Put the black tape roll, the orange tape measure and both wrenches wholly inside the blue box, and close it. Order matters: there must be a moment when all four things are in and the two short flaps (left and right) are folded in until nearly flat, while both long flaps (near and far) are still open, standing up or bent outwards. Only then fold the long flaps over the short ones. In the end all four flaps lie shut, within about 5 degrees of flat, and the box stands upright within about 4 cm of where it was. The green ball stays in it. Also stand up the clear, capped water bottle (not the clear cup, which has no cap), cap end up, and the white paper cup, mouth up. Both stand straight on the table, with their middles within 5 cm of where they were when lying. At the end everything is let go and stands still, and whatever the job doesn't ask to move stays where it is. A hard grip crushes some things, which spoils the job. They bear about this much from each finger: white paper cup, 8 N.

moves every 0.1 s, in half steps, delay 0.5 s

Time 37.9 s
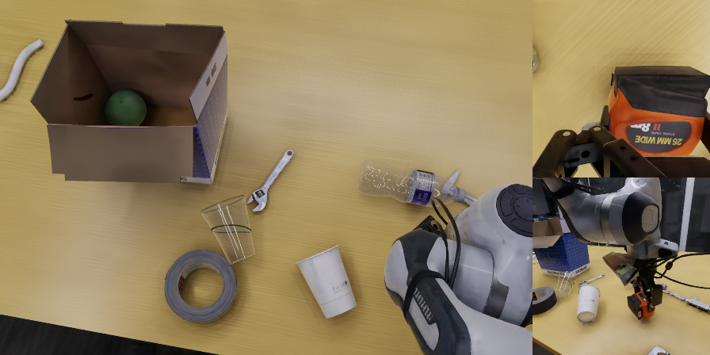C569 R570735300499600499434500575077e543598210

R418376508507484498490
R422378509505484497490
R423378512505484497490
R424380514504486499490
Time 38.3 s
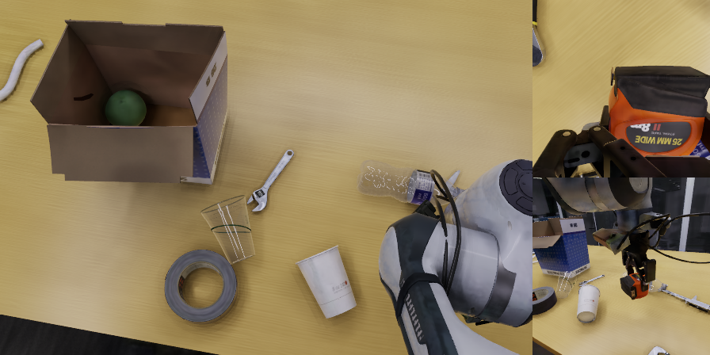C569 R563716302500600500430500572077e537596198

R424380516506486500490
R423380518506486500490
R424380520505486497490
R424382520505484497490
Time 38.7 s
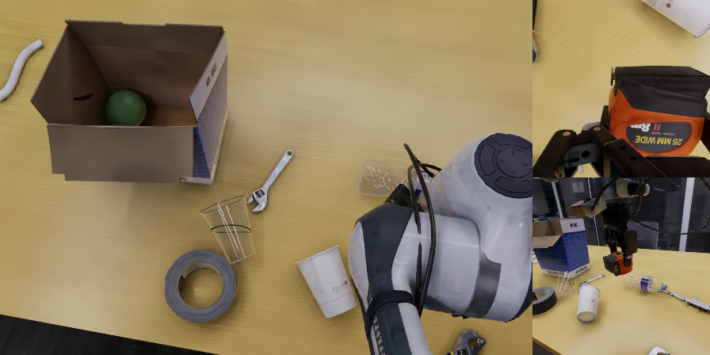C569 R551698304501600503424499565077e532596188

R424382522504486499490
R418388527504486499490
R415392532504486499490
R405404542504486499490
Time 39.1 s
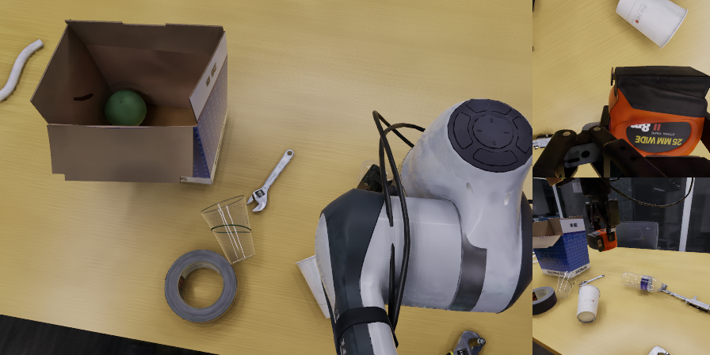C569 R539680306501600505419498559077e530596183

R398416552504486499490
R399438561504488499490
R406456565503490499490
R420470563503494499490
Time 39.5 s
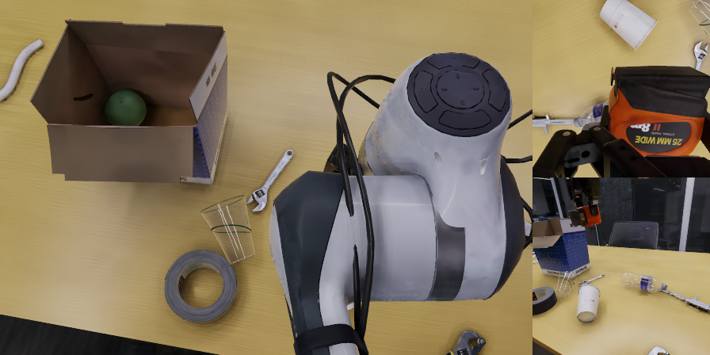C569 R527663307502600508414498551077e529596181

R425480565501494496490
R427486567502496494490
R429488566502496494490
R426492569504496495490
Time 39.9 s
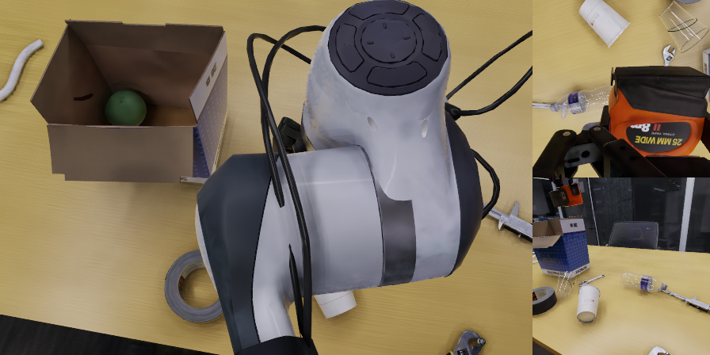C569 R511650311501599511409497541077e529596185

R425494571504496495490
R428496570504496495490
R425498571504496495490
R421498572506496495490
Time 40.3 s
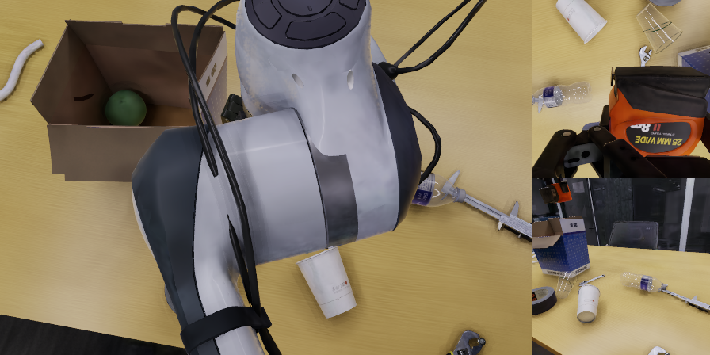C569 R500648316500599511407496536077e529596192

R423498570506496495490
R421500572506496495490
R418502573506496495490
R420504574506496495490
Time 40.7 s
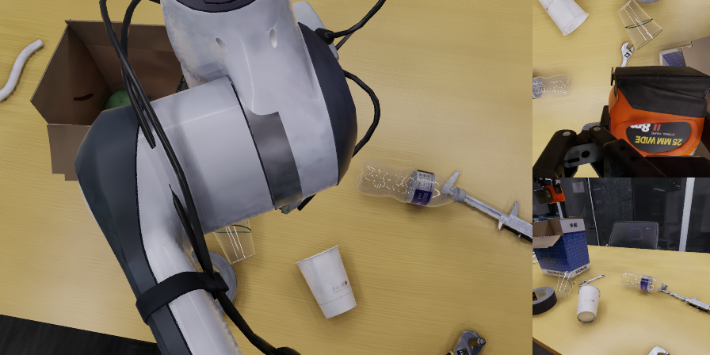C569 R486647323500599512405497529077e529597203

R420514575506496495490
R419520577506496495490
R424524577505496497490
R427538578505496497490
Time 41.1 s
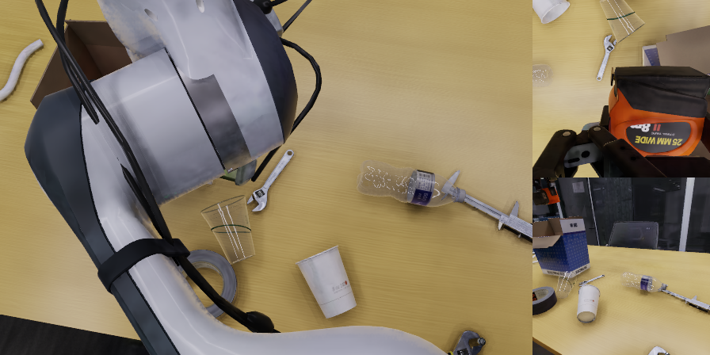C569 R476647329501599514403497525077e528599212

R431548579505494497490
R438554577506494495490
R448566574508494496490
R457572570508494496490
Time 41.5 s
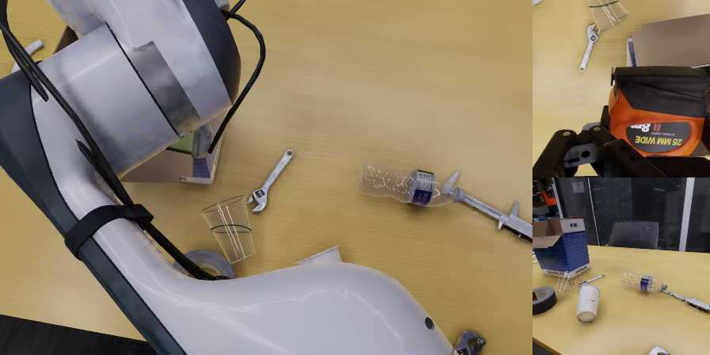C569 R464648336502599515402499519077e525603224

R465570566509494497490
R474552557509496497490
R478542556509496497490
R481532555509496497490
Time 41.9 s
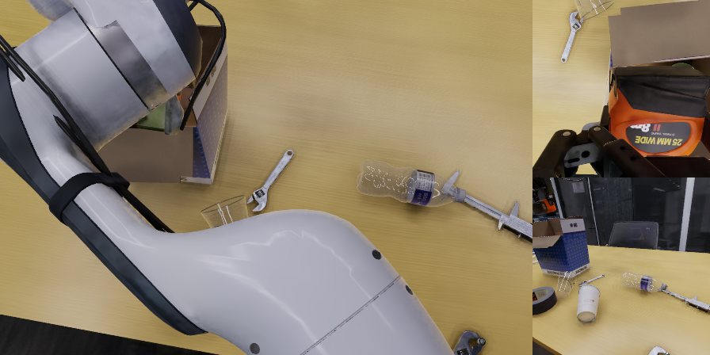C569 R454656344502599516401500513077e520611236

R483528555511496497490
R483526553511496497490
R485524548511496497490
R486522544509496497490
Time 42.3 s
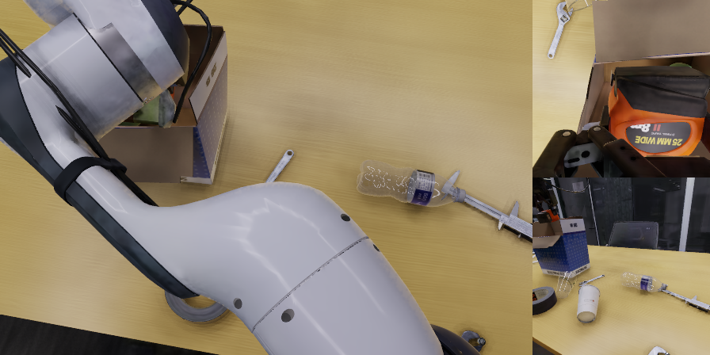C569 R450665350502599515401501510077e518616241

R487520542509498497490
R487520542509498497490
R487520540512498495490
R488518538510498495490
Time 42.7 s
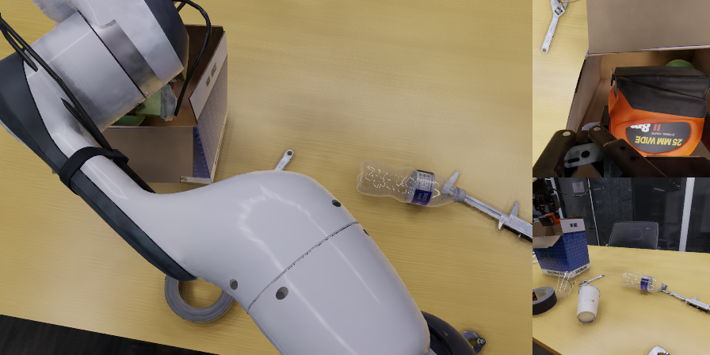C569 R449669353502599515400501509077e516619245

R488514532510498495490
R489510530509498497490
R490506526509500497490
R492506525510500495490
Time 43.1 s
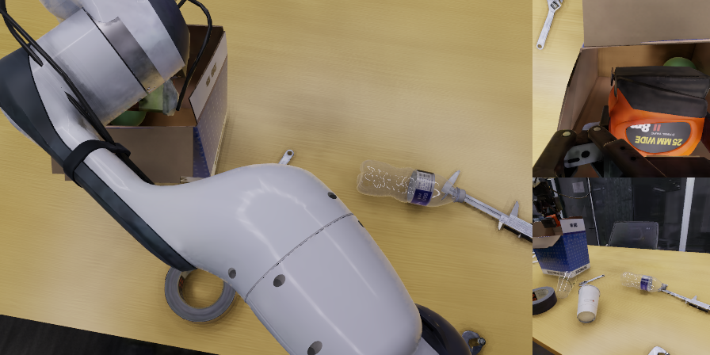C569 R449671356501599515400500508077e515622247

R493506523510500495490
R493508523510500495490
R490508520508500496490
R493506515
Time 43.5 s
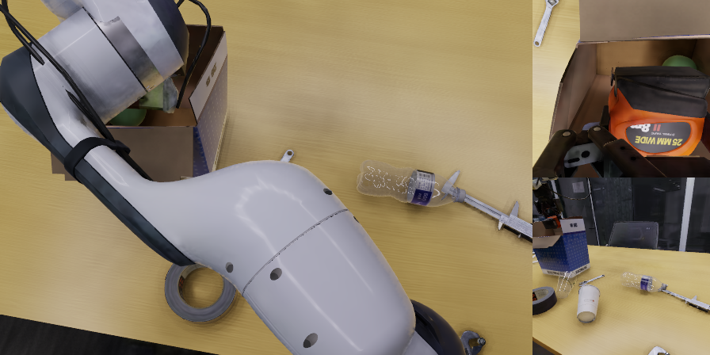C569 R448673358501599516400500507077e515623248

R497502510
R500500506
R502498501
hold
